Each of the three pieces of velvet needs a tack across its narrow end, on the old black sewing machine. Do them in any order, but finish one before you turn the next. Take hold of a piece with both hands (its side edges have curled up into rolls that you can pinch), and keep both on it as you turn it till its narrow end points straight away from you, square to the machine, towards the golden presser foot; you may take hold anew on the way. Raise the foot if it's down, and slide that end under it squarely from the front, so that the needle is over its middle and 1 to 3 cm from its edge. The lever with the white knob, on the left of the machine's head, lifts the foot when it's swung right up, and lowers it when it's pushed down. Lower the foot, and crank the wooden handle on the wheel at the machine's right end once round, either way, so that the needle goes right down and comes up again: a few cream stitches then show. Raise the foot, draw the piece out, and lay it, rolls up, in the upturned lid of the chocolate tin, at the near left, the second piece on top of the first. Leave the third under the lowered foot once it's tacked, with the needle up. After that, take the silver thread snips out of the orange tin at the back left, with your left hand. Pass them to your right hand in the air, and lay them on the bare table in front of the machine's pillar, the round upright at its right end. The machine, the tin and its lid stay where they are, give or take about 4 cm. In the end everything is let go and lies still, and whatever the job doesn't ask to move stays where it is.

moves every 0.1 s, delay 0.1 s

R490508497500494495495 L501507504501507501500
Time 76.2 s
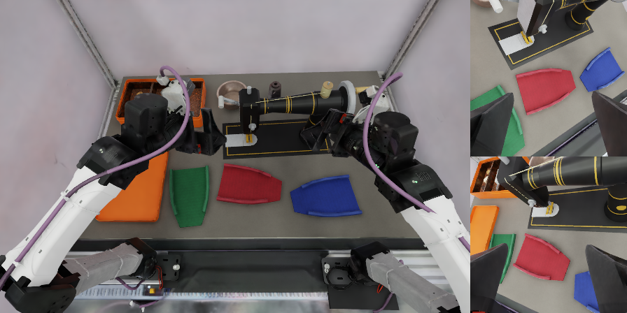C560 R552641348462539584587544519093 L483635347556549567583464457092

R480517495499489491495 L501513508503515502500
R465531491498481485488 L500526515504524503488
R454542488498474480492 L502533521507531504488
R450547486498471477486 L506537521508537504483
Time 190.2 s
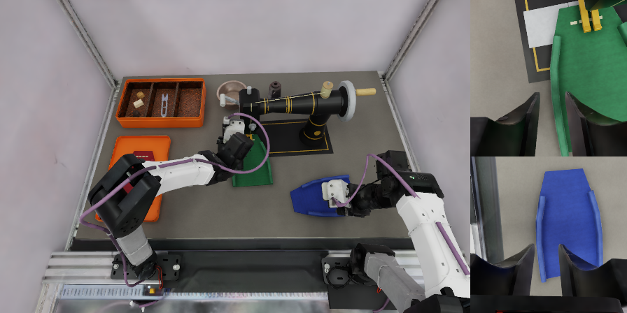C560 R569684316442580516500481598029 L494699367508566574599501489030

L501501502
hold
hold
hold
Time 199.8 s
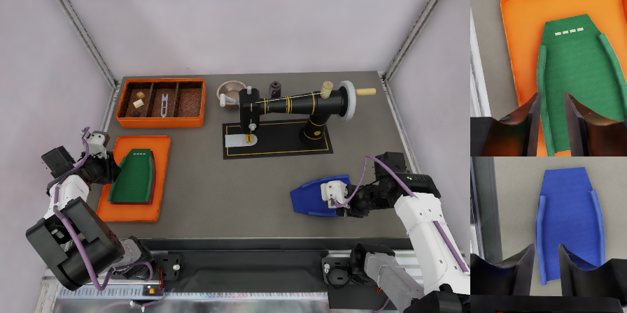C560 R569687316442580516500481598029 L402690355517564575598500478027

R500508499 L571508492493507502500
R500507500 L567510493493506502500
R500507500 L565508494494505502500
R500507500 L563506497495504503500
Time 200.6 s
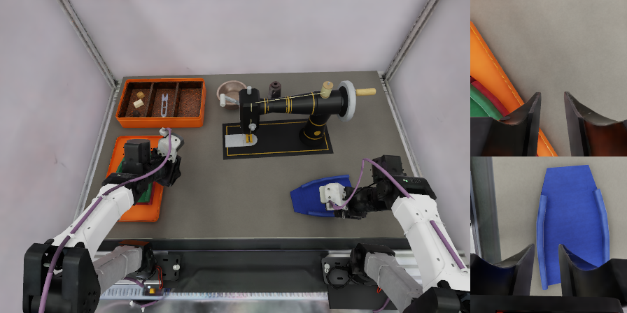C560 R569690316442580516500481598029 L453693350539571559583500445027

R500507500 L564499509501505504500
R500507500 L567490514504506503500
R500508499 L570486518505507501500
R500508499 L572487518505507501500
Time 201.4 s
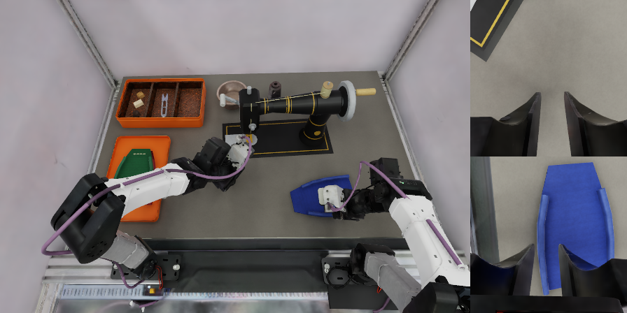C560 R569694316442580516500481598029 L498699346550578538561499421027

R500507499 L573493507502510502500
R500507499 L571496504500510504500
R500507499 L570498502499511505500
R500508499 L569499500499512505500
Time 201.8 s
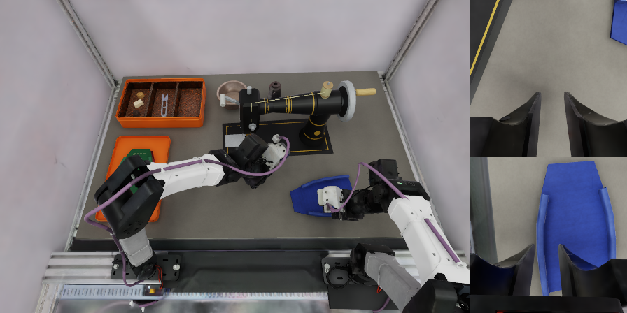C560 R569696317442580516500481598029 L523699346554578530549499413027

R500508499 L567501497498513506500
R500508500 L566501495497514506500
R500507500 L566502494497515507500
R500508499 L564502492497516508500
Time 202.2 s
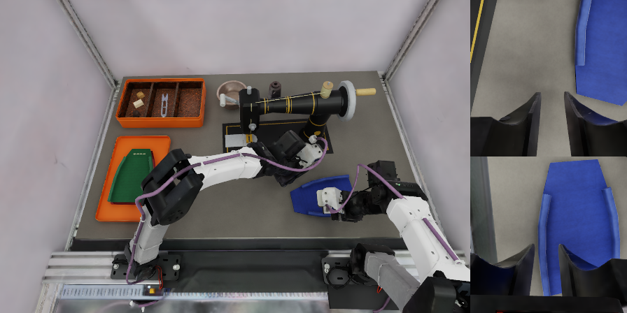C560 R569697316442580516500481598029 L546701346556580520537498407027

R500507498 L560499495499514505500
R500506498 L555495498501511502500
R500504498 L530495497501507502500
R500503499 L511495497501504502500
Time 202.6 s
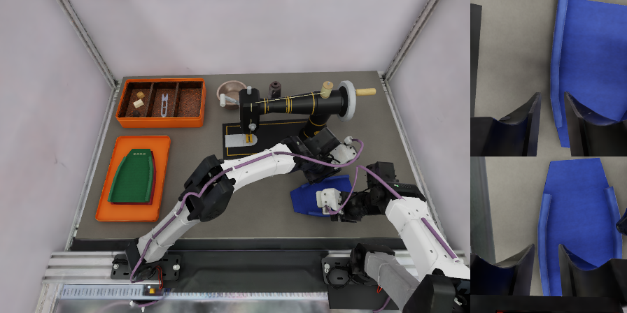C560 R569699316442580516500481598029 L569701347558580513525497403027

R500503498 L496497495500502504500
R500502498 L496494497
R500502498 L498492498
R500502498 L500492499
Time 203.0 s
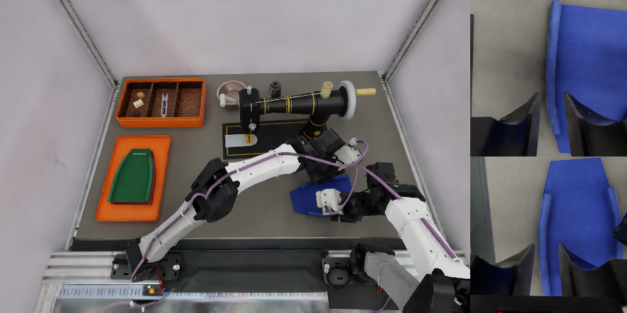C560 R569699316442580516500481598029 L569702346557582510523497403027

L501491500
L502491501
L502493501
L501496501
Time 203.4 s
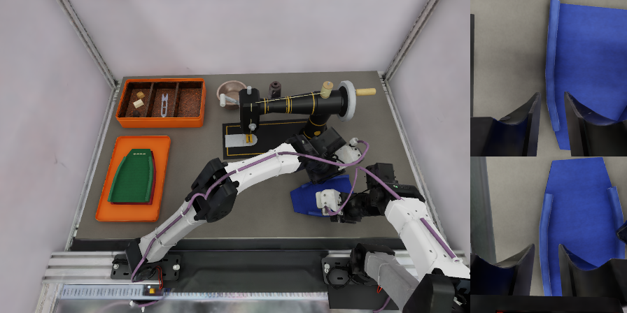C560 R569700316442580516500481598029 L569701345556582510522497402027

L501497501
L500498502
L500498502
L500499502
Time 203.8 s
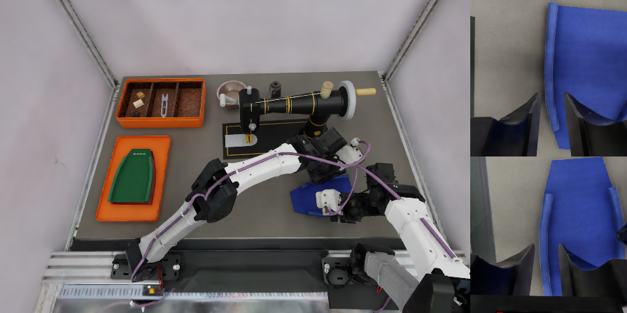C560 R569700316442580516501481598029 L570701345556582511522498402027

hold
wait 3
R500505501 L500505501
R500510501 L501510502
R500513501 L501512502
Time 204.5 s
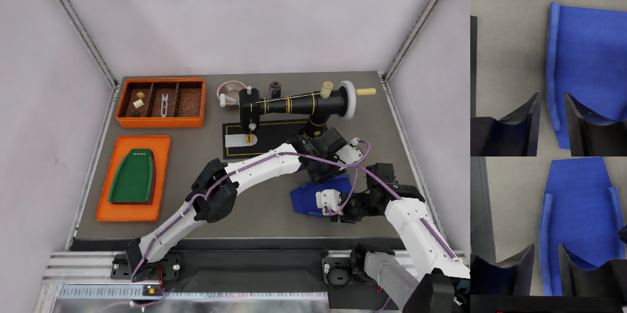C560 R569700316442580516501481598029 L570700346556582511522499402027

R500513501 L501515503
R500510503 L500518502
R500509503 L499521502
R500509503 L498525501
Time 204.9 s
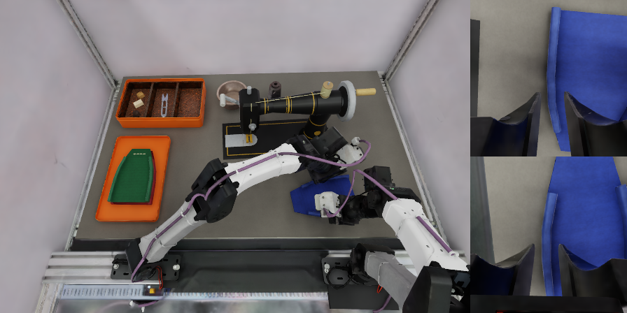C560 R569704316442580515501482598029 L570700346557581512522499402027

R500509502 L498523501
R500509502 L498523501
R500506502 L498522501
R500503502 L497520501
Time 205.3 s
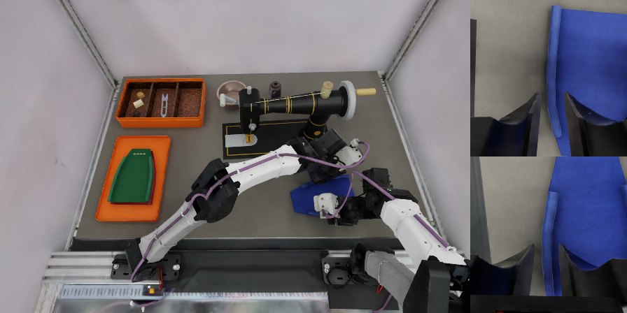C560 R569707316442580516501481598029 L570702346557581512522499402027

L497518501
L497519500
L496519500
R500501500499500500491 L496519500499500502492
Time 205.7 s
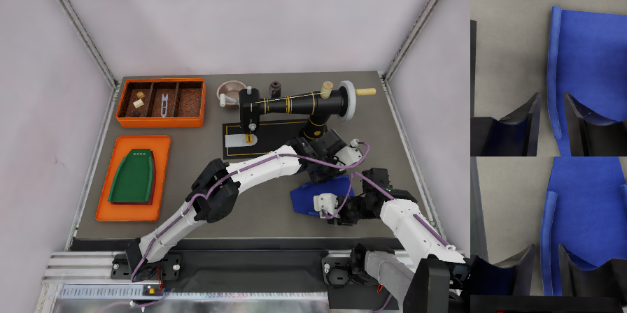C560 R569707316443580516501481598029 L571703346558581512522499402027

R500501499499500500491 L496517500499500502492
R500500499499500500493 L498511501499500501493
L500506502
L500504501
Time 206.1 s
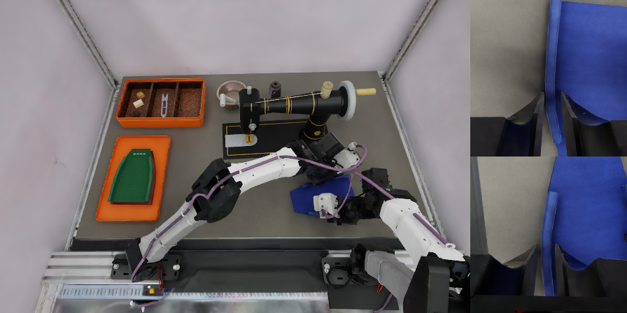C560 R569707316442580515501482598020 L570707346557582512522499402020

hold
R500499501500500500486 L500499500500500500486
R500499500500500500486 L500499500500500500486
R500499500500500500491 L500500500500500500491
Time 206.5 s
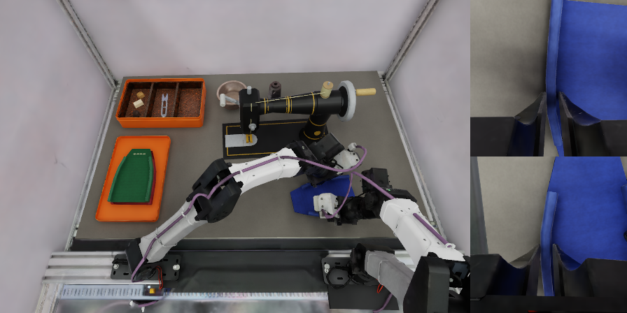C560 R569707316442580515501482598013 L570707346557582512522499402012

R500499502501500500495
R500499502501500500495
R500499502501500500495
R500499502
R500499502
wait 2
R494497505500509500490 L496497498500505499491
R488494508498517500490 L493494498500510499491
R471491514499527502490 L483493497501517499491
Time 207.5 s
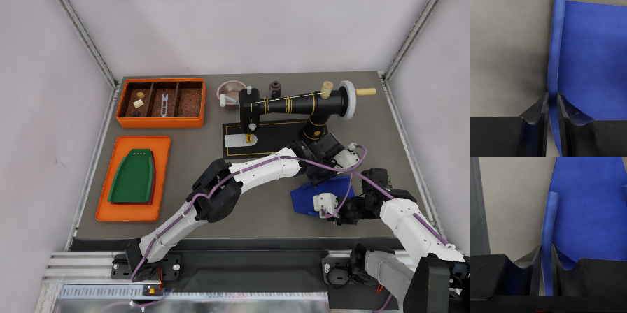C560 R569707316443581515503483599011 L570707346558581511520499402010

R456489520501534504490 L473493497502522500491
R446489523504536506490 L464493498502525501491
R442488526506537507490 L462494499503527501491
R442489527507537508490 L462494499503528501491
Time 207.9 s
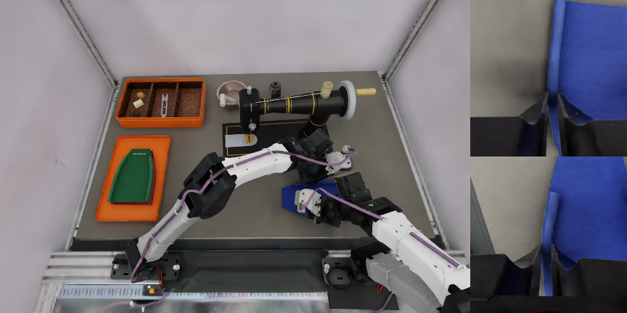C560 R556706315449583524521485597011 L564707345559581498502497400010

R441489526507536508490 L459494498503528501491
R441490525506535508490 L457495497503528502491
R440489523504534507490 L455495495502529502491
R441490521504534506490 L454495493501530502491
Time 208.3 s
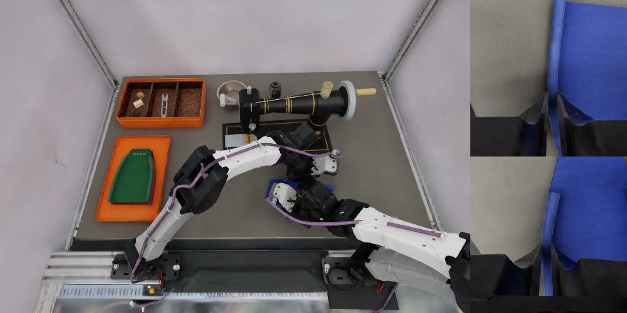C560 R540707318457582537544483588011 L555707345558580485477498403010

R443491519504535505490 L453495490501531502491
R446492518504536504490 L452495488501533503491
R447493517503536504490 L451495486501534503491
R450494519503537503490 L453495485501536502491
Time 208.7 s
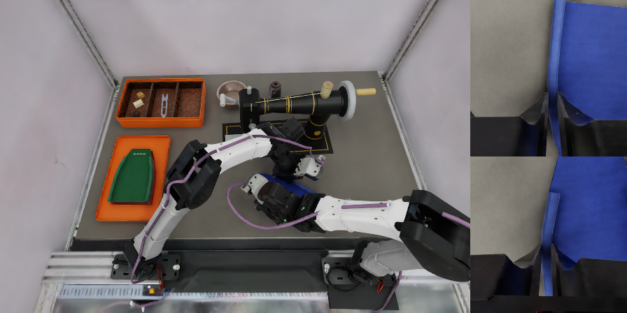C560 R523707322469583547566483573011 L544707344552580469451498413010

R453494519504538502490 L455495484501537502491
R461494517504531501490 L468495488502530502491
R471494514504522501490 L482495492501522501491
R487495509504514500490 L492495494501513500491
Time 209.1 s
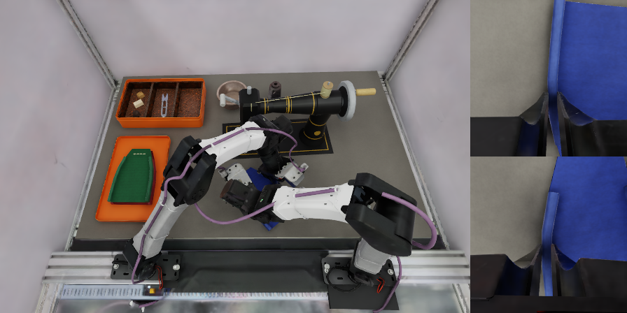C560 R506707327482582554585485551011 L533707342540581457428498430010

R495495505504508499490 L497495497500508500491
R498495503504505499490 L498495498500504500491
R499495503504504499490 L499494498500503500491
R500496503505503499490 L499495499
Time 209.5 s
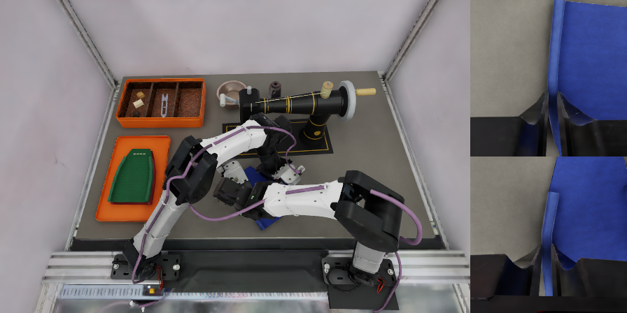C560 R504707328485582555588485546011 L532707341537581454424498435010

R500496503504503499490 L499495499
R500496503504503499490 L500495500
R500497502503502499490 L500497500
R500498501503501499490
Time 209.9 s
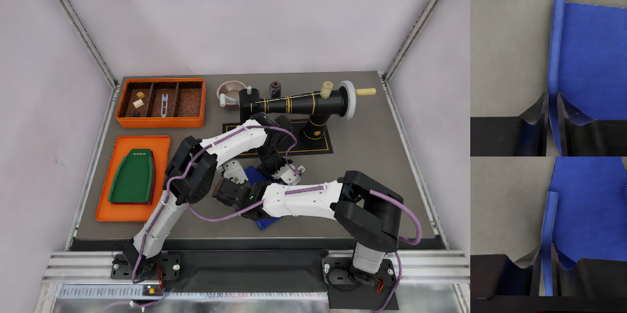C560 R504706329487581557589484543011 L532706341536581454423499437010

hold
hold
hold
hold
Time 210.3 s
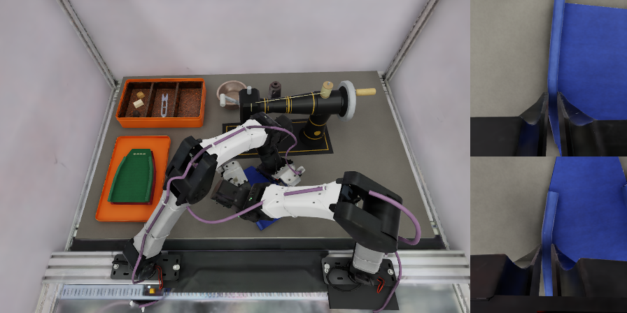C560 R504706329488580558589483542011 L532706341536581454422499438010

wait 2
R500499501500500500514 L499500500500499500514
L499500499499499501505
R502499501500500499515 L497494498499499502518
R502499500 L495488497498498503509
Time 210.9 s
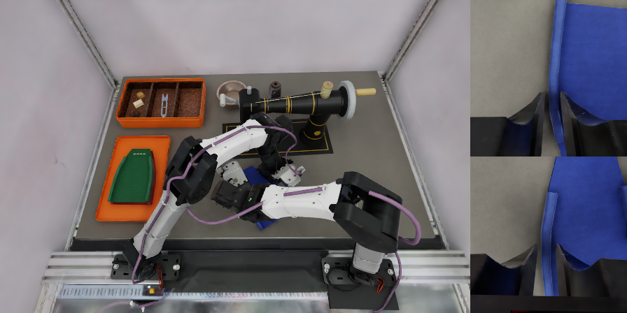C560 R504706329489580559589482542023 L533706341536581454422500438019

R503490499 L491479498498489508509
R503481499498500499500 L486474499497480513500
R509478494498499501500 L481478504496465519500
R514477488499499504500 L479479510497454522500
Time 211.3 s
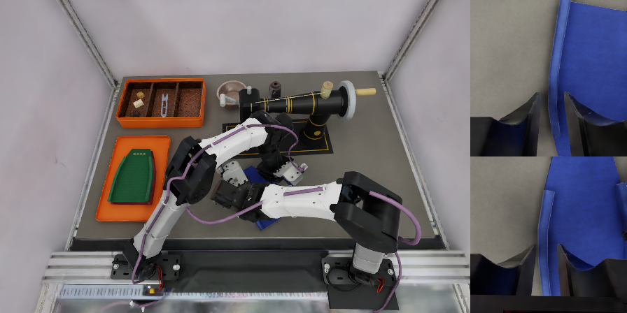C560 R505705329491580559589480542026 L531704342535583456428494431027

R526484479498499505500 L478479513499447522500
R537494472498499504500 L477481513500444520500
R545503468496499502500 L475486510500442518500
R547506467496500502500 L475488510501440516500
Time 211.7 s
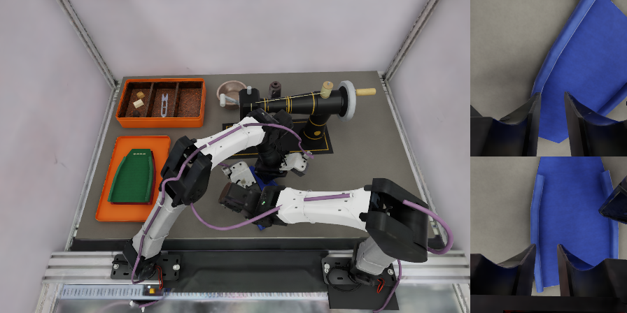C560 R511699323486579559588482544026 L526703344532590469467480408027

R546504468496501503500 L478489506502439513500
R547502467495501503500 L481488503504438511500
R549503467495501502500 L484488497505437507500
R551504466495502500500 L488487494506437505500
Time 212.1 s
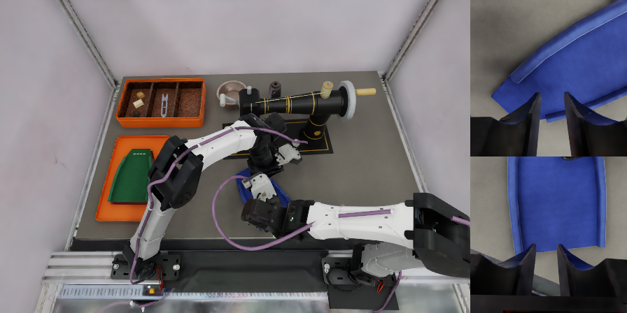C560 R524698314483580558588485546026 L517704344527595485523478405027

R554506466495501499500 L491488492506437502500
R556508466495500498500 L497487492507438500500
R558509472494497499500 L500488490508438497500
R557510477493494500500 L500489489509437495500
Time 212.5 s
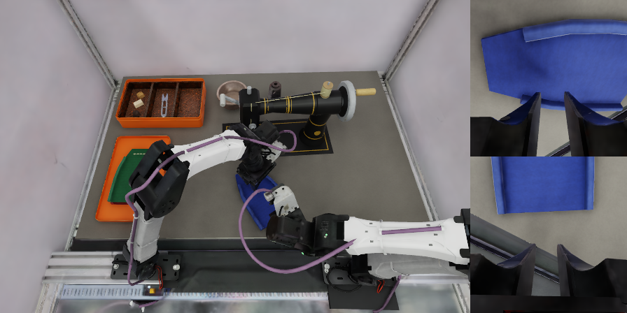C560 R536696304479580556586488549026 L512704340523597503572485432027

R534509503494490503500 L499488488511437493500
R511508522495486505500 L499487489512436491500
R494510539496489503500 L500487489513436488500
R479510542496488505500 L499487488514436486500
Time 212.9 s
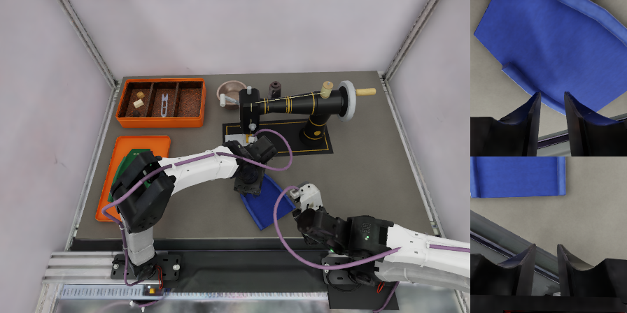C560 R548694307474578556587494549026 L509703333518596520597486479027

R470509540497488506500 L497488486515438484500
R466506542497489508500 L496488485516439482500
R470501538498493508500 L496490483514452485500
R473496536499496509500 L496492482512464488500
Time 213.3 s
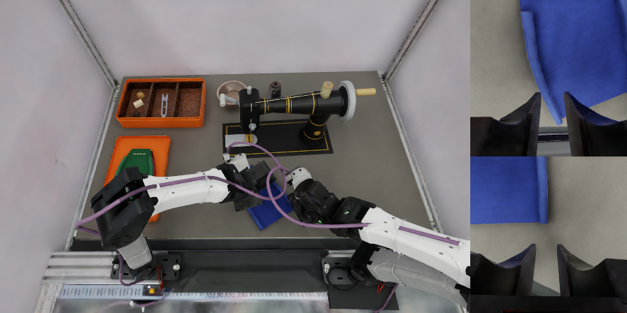C560 R547701319477584550586493551026 L508702324512592536593477528027

R478493524501496509500 L496493492510477492500
R483495513500496509500 L494495500508485495500
R486495505500496508500 L493494507507490497500
R487494503500496508500 L493494507506493498500
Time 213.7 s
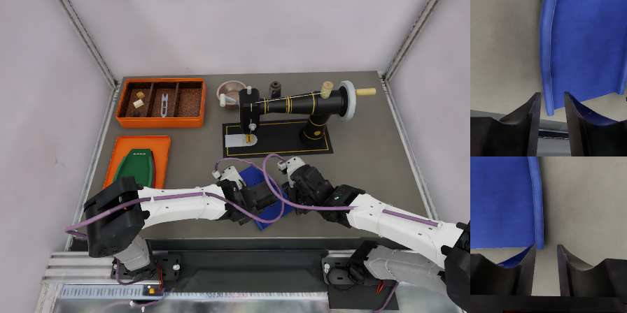C560 R544701326476583550586494551026 L508702319511590543584469545027

R488495503500496507500 L493494507506495499500
R488495503500497507500 L493494506506496499500
R489495502500497507500 L494495505505497499500
R492496501500498505500 L497496504504499500500
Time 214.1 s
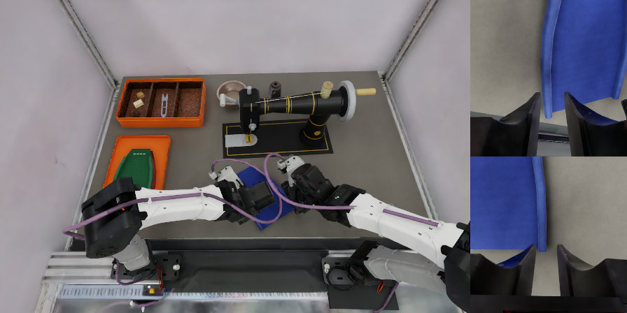C560 R543700326472583549585497553026 L507701320510588546581466548027

R495498500500499503500 L499499502
R498499500
L501502499
L501502498
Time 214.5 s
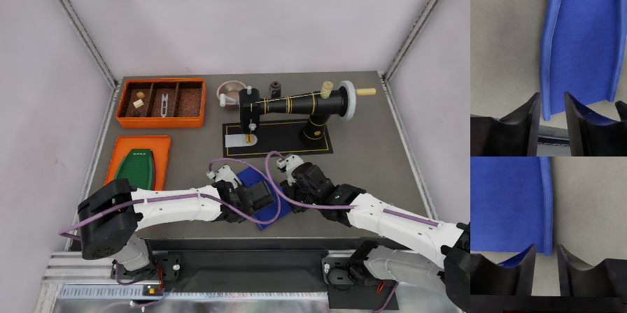C560 R541700327468581549584500554026 L507700321509587549580464548027

L500502498
L500502498
L500502498
L500502498
L500502499
L499502499
L499502499
L499502499
hold
L499502499
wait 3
R502507499 L500507500
R503511499 L501512500
R503514499500501500500 L502514500499501500500
R503517498 L503512501
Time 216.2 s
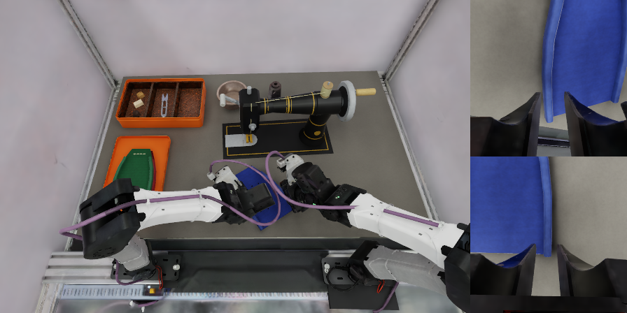C560 R541700327468581550584500554026 L506702320508587548581466547027

R503519497 L505508502
R502519498 L505507502500501497500
R502519498 L505508502
R502518498 L504508501
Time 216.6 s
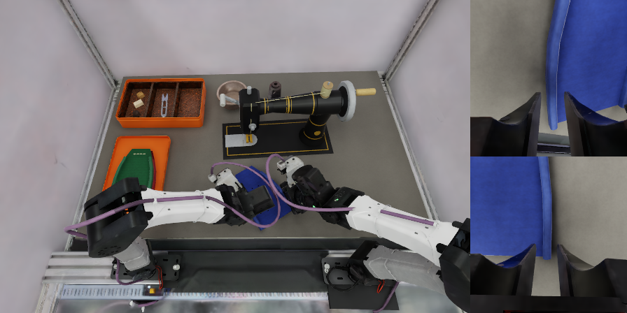C560 R541703327468580550584500554026 L506706320509587548582466547027

R502516498 L505507501
R502513498 L505504501
R503511498 L504501502
R503510498 L503500502
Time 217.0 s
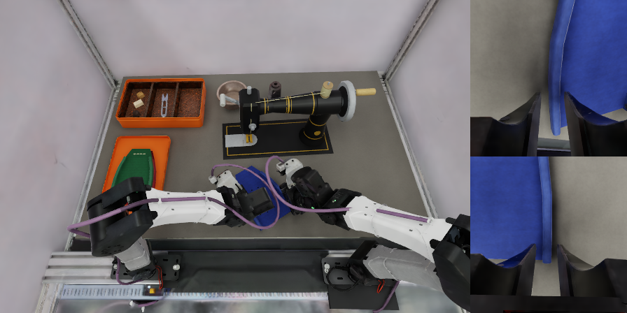C560 R541705327468580550584500554026 L506708320509587548582466546027

R503510497 L503500501
R504511496498501498500 L503500500
R504511496498501498494 L503500500499500499492
R504510496498501498494 L502500501499500499492
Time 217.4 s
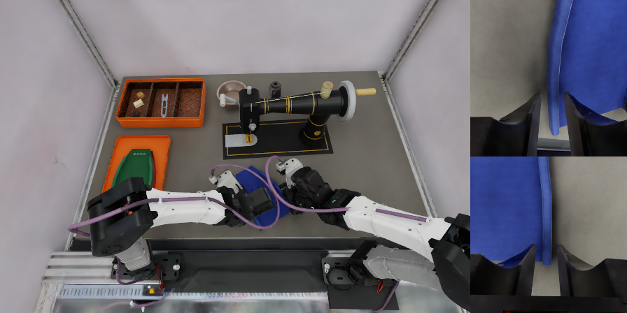C560 R541705327468580551584500554025 L507708320510587548582465546027

R502505498498501500495 L502500501500500499493
L501499501
L501499501
hold
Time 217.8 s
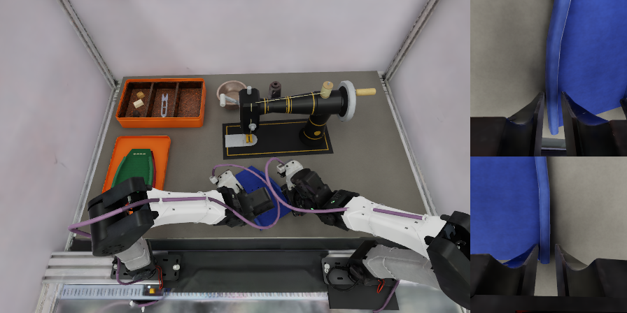C560 R542707327470581550585499553020 L507708320511587548581465546020

R499500499500500500486 L499499501500500500486
R499500499500500500486 L499499501500500500486
R499500499500499500491 L499499501500500500491
L499499500500500500494
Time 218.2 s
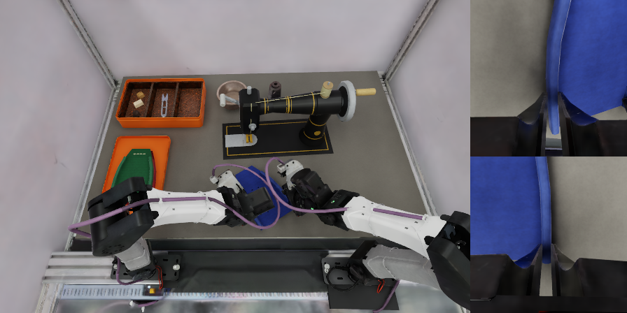C560 R542707327470581550585500553010 L508708320511587548581465546012

L499499500500500500494
L499499500500500500495
hold
hold
hold
